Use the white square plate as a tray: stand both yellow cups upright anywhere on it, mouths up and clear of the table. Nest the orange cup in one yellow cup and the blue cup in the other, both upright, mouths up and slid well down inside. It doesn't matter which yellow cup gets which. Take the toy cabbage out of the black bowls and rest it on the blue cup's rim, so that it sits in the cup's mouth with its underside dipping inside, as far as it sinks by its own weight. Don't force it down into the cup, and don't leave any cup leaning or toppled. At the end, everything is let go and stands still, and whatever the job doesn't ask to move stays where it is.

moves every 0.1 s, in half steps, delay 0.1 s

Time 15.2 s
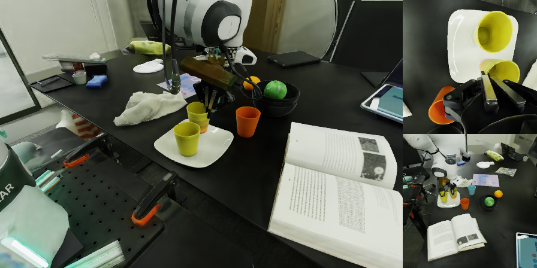C537 R504595393484598507416483552004e478441323

R508498494502498493496
R508498494502498493496
R505498493501498494496
R502498493
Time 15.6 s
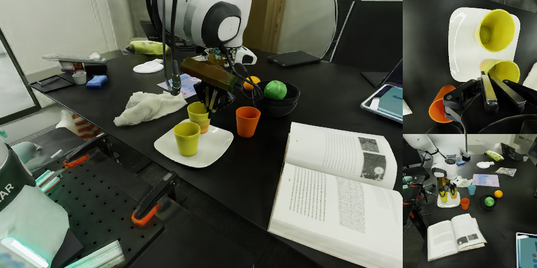C537 R504595393485599508415483551004e479442323

R501496494
R500496497
R500494497
R500494497
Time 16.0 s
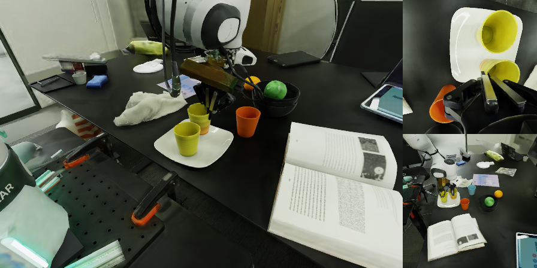C537 R505595392486599508415484550004e479441323

R499494498
R499496498
hold
hold
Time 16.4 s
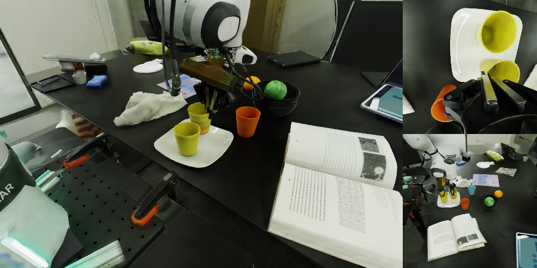C537 R505595392487599508415485551004e478441323

hold
hold
R503514507
R509528511
R509534511
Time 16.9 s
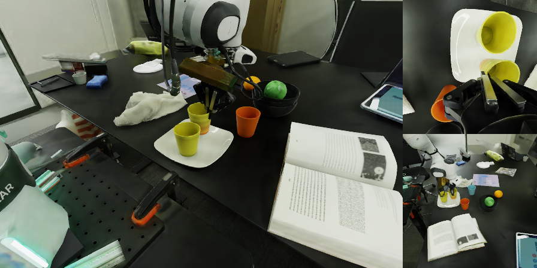C537 R505595391487599507415485551004e478441323

R507538512
R507536515
R507534515
R508528517
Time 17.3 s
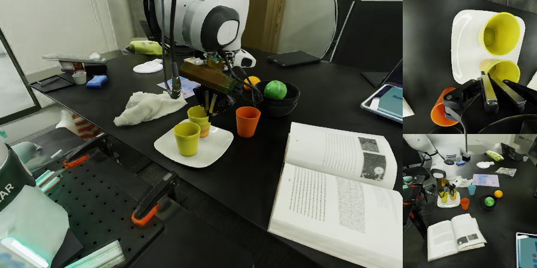C537 R504597391487599506415486551004e478442324

R508522517
R507518515503500500532
R505516516503500500532
R502516509503500500531
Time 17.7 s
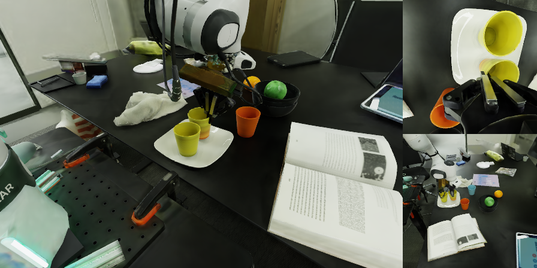C537 R505598391487599507415486551010e479443325

R498512504503500500521
R500480500501500502512
R502448496
R540430501
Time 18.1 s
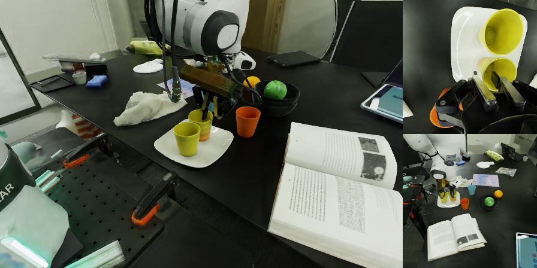C537 R505598391488599507415486551037e479443324

R575418504
R612434507
R634456513
R636480516502498506500
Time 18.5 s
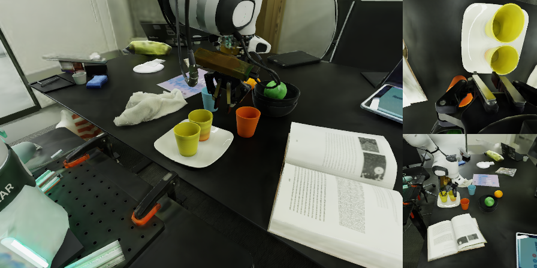C537 R517588392490599507415488552037e478440321

R636500519501496507500
R619520522502496509500
R605534525502496509500
R576546521502496509500
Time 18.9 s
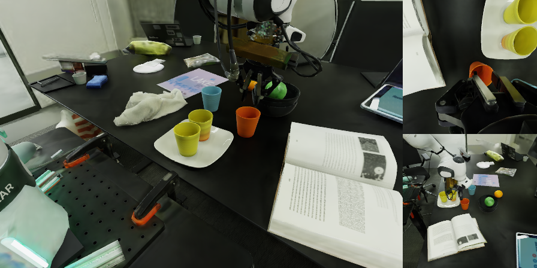C537 R536584393491599507416488553037e483443320

R552552517502494509500
R529544510501494507500
R516532507501494507500
R508520504501494507500
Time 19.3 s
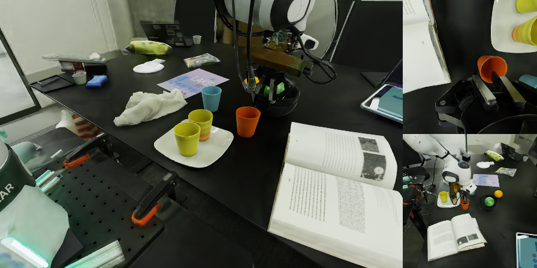C537 R544588395490599508416487553037e488450322

R504512502499494506500
R503510500501494504500
R503510500501494504500
R502510499501496504500
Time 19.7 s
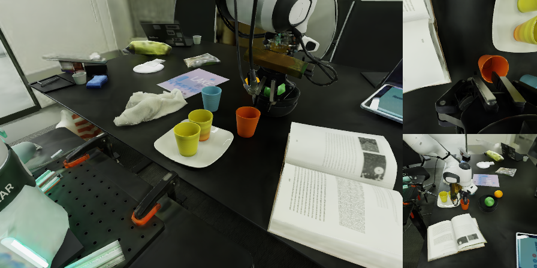C537 R544589395489599507416487552037e489451322

R500510500
R501506502
R498502504
R497498505
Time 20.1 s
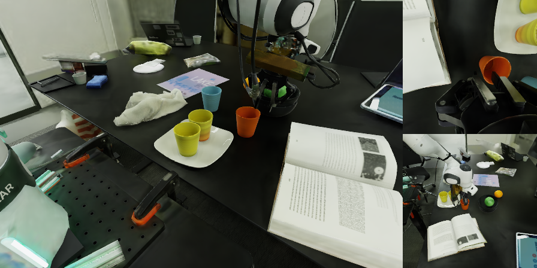C537 R545591395488599507415486551037e490453322

R497496503
R496496501
hold
hold
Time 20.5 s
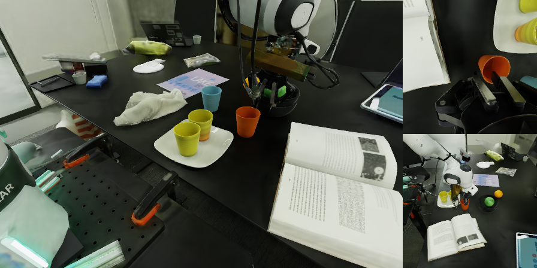C537 R545591396487599507415485550037e491454322

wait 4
R499522506
R503546513
R500562513
R499570514
R503560516
R505546516
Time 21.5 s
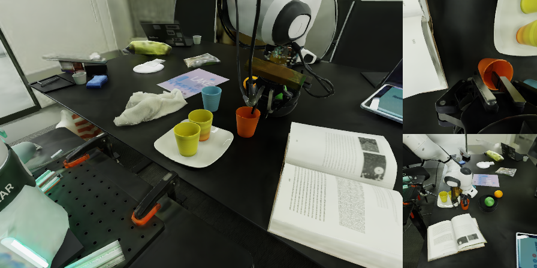C537 R543597395485599507415483551037e492456323

R510530512501500494464
R512518511501500494464
R513510510501500494466
R512508508501500494476
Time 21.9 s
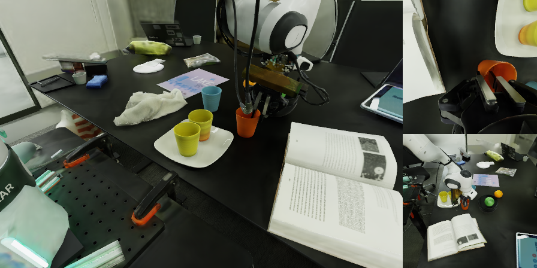C537 R542601396484598507416483551019e493459324

R509508505501500494486
R507508502501500494495
R504482499501500494500
R499458496501500494500
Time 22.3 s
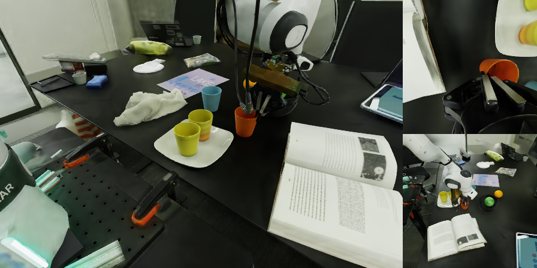C537 R542600396484598507416483551005e493459324

R488424489501500494496
R472396481
R440380464
R413376450
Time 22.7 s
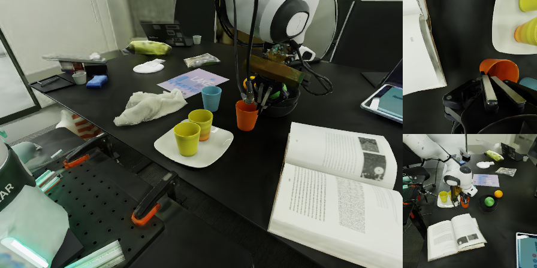C537 R542592396486599508415484550005e490453322

R388392431
R371408420
R360430413
R357446410
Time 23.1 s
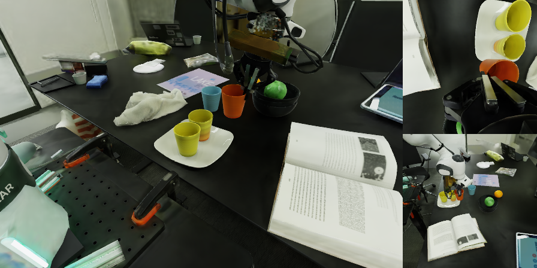C537 R528578391484598508415482550005e480439316

R363460413499502493496
R370468415501502492496
R388478426502502490496
R406486435502502490496
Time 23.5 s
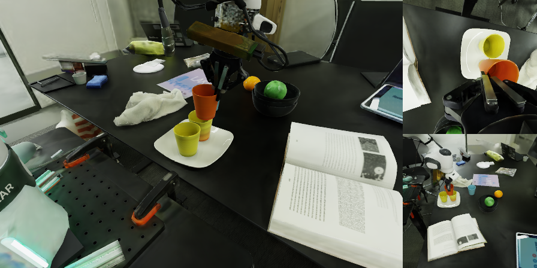C537 R507574380483598506416482550005e467428310

R434500448502502490496
R457510460504500492496
R481508477504500492496
R497502490505500493496
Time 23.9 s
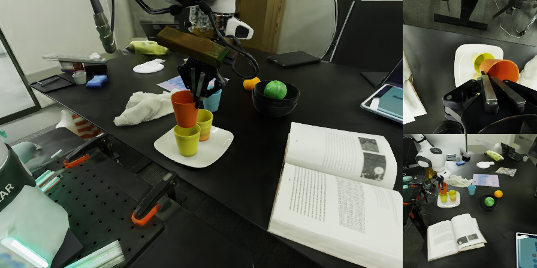C537 R495575373484599505416483551005e460423307

R506494501505500493496
R509490505505500493496
R511490507505500493496
R509490505505500493496
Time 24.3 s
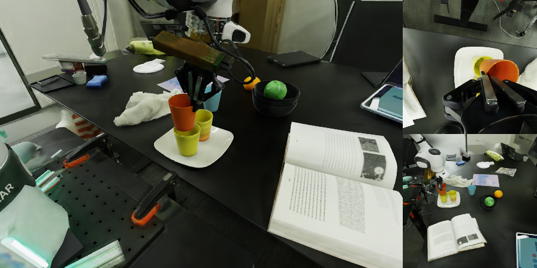C537 R494576371484599506416483551005e460423307

R507490502503500495496
R503492500
R502494499
hold
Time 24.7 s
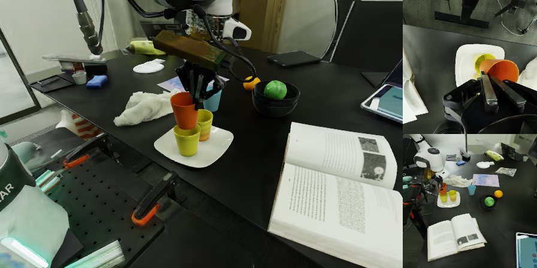C537 R495575372486599507415485551005e459423307

hold
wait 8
R505524509
R510544515
R510570515
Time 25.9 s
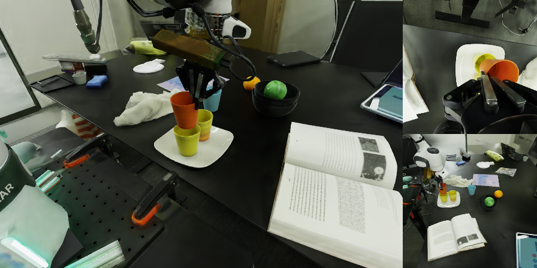C537 R495575372487599508415485551005e458423307

R509590511
R508592509
R506586508
R506570511
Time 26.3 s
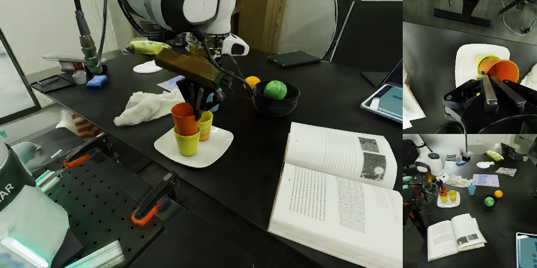C537 R495585372487599508415484550005e466427311

R508556509
R508540509
R508530507
R508522507
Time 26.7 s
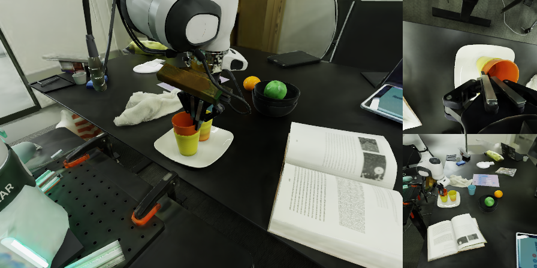C537 R495591372486599509415484550005e471431314

R507516505
R505514503497502497532
R504512502497502497532
R503512497497502500530
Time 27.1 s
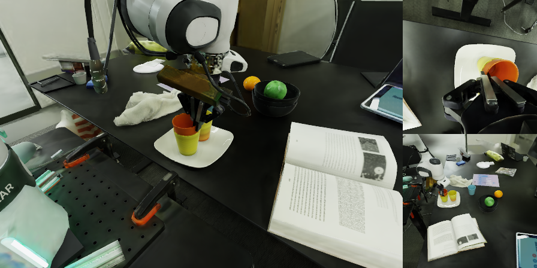C537 R495592372486599509415484550011e472432315

R498510491497502500520
R501476492497502500511
R502442490
R517430537
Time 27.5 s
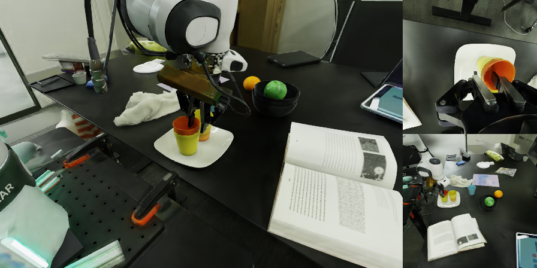C537 R495591373487599509415484550036e471432314

R533428579
R543452620
R546480646494502502500
R546506656493502503500
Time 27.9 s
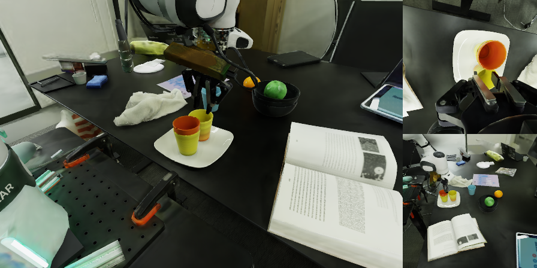C537 R499582381488599511415484550036e468429313

R552530656493502503500
R559544656493502503500
R563550655491504502500
R565550650491504502500
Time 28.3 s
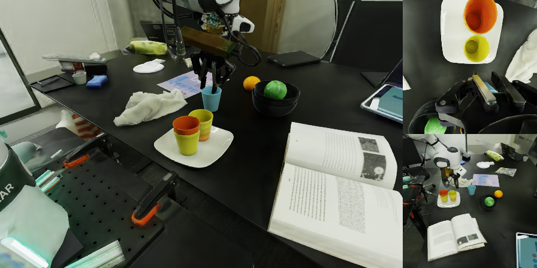C537 R505579408487598512414483549036e472437323

R565550648490504500500
R563552632490504500500
R559558617489504499500
R550566581489502499500
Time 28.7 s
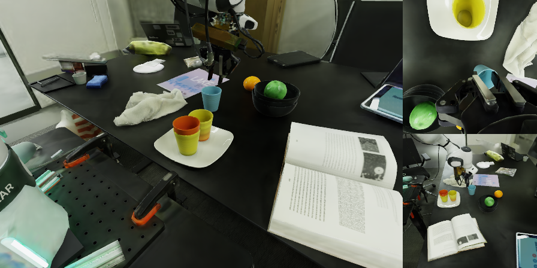C537 R510581427486598512415482549036e477448333

R542574551487502497500
R533564522487504497500
R528550506489504496500
R523536494489504496500
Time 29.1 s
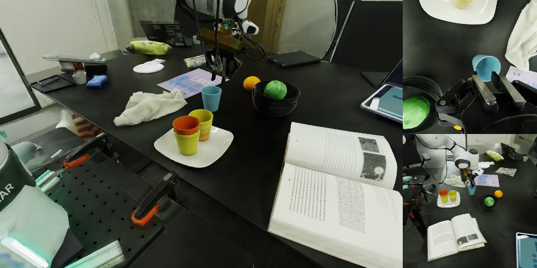C537 R514587439485598512415481549036e479460341

R520526489489502496500
R517522486488502494500
R516524485488502494500
R513522487492502496500
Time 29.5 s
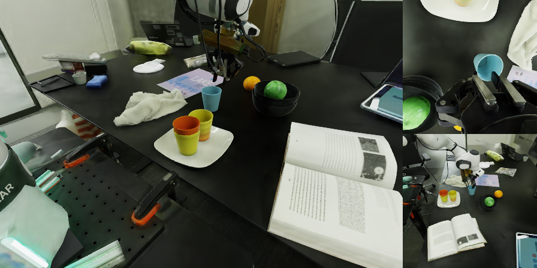C537 R515588440486598511415482549036e480462342

R508518494493502498500
R505512496
R503504500
hold
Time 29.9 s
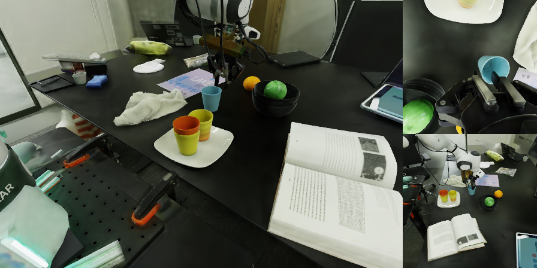C537 R516591438487599507415485551036e480464343

R500496500
R499496498
R497498497
R497498497
R497498497
R497498497
R497498497
R497498497
R498522504
R499546514
R496560514
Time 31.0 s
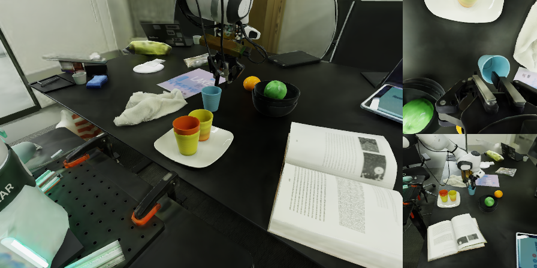C537 R516591439487599507415485551036e480465343

R497568515
R501558514
R505544516
R508526517506502498464
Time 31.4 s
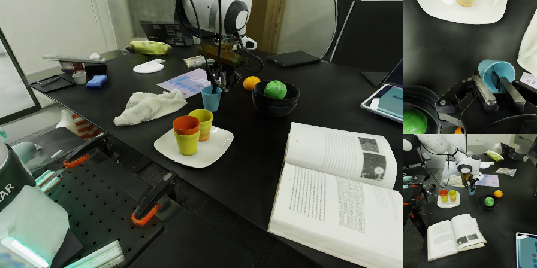C537 R514599438486599505415485551036e480469345

R510514515506502498464
R509506514506502498467
R509504511505502496477
R506504508505502496487
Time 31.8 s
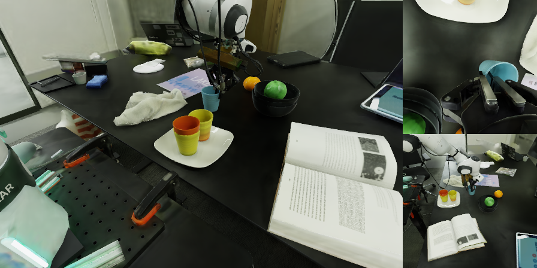C537 R514601438486599505415485551009e481471346

R504504505505500496495
R502476499
R499450493
R495416471
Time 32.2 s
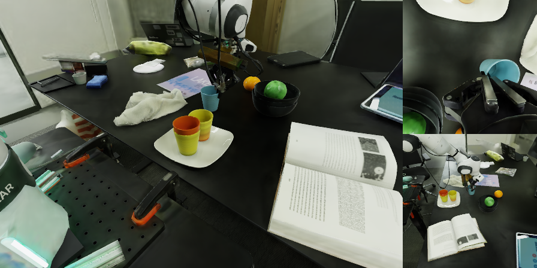C537 R515600439486599506415485551005e480469345

R488388450
R478378410
R470380377
R460400349
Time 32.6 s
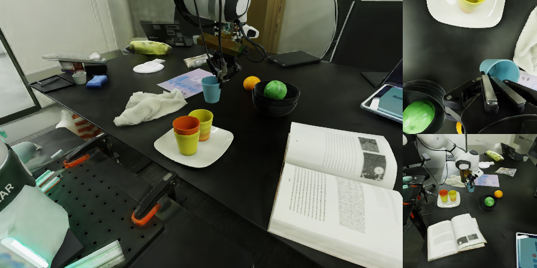C537 R515590436488599506415487550005e479461342

R453416334
R450436330505500503496
R447446329507498502496
R452460348508498501496
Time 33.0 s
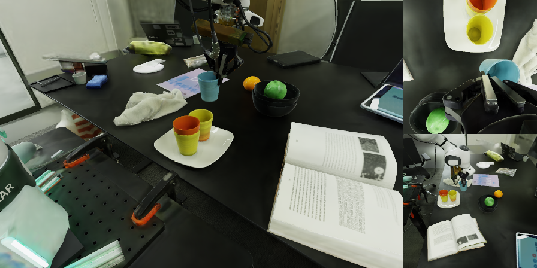C537 R512578416487599504416487552005e475443329

R457468365507498499496
R465486400509498498496
R472502430509498498496
R480502462509498498496
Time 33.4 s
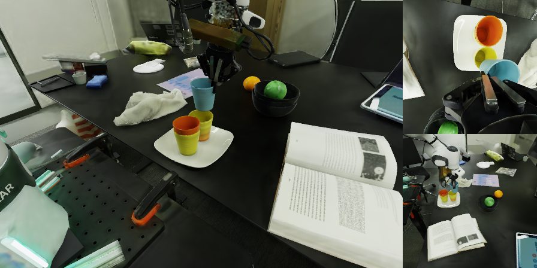C537 R507575393486599504416486552005e469432318

R486498486509498498496
R493492501509498498496
R497486505509498498496
R498484507509498498496
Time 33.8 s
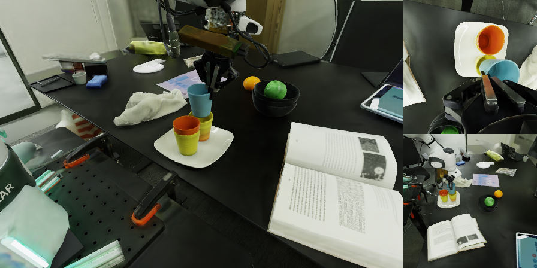C537 R505577389486599504416486552005e468431316

R498484507509498498496
R498486504507498499496
R498492501
hold
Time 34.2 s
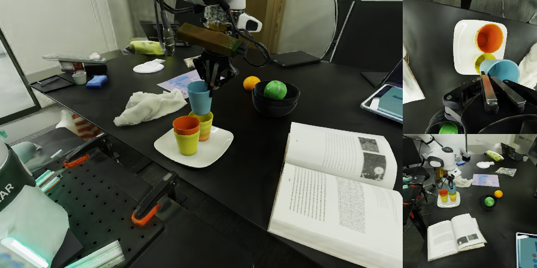C537 R505576390487599507416485551005e467430316

hold
hold
hold
hold
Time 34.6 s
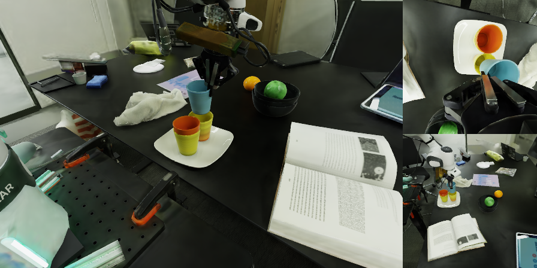C537 R505575390487599508415485551005e467429315

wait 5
R506524511
R511546517
R511572517
R511590514
R512592508
R511586507
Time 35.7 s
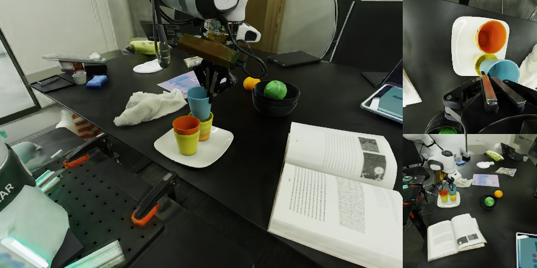C537 R505582391486599509416483552005e471433318

R511568507
R511552507
R511536507
R509526505496496495496
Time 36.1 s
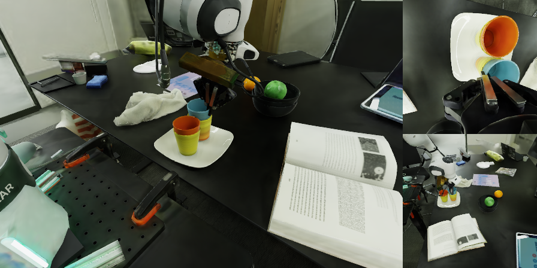C537 R504591390485598509416483552005e476438321

R509520505496496495496
R510514502
R508512501496498495532
R507512499497498497532
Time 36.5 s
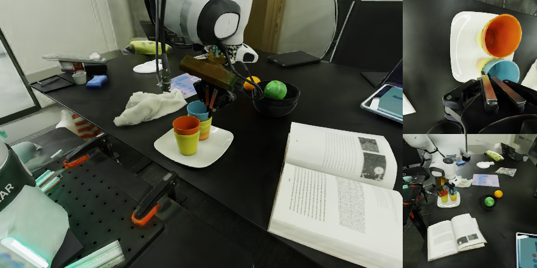C537 R504593391485598509416483551005e477439322

R505510496497498497530
R502510493497498497520
R505476491498498494511
R507444489499498493500
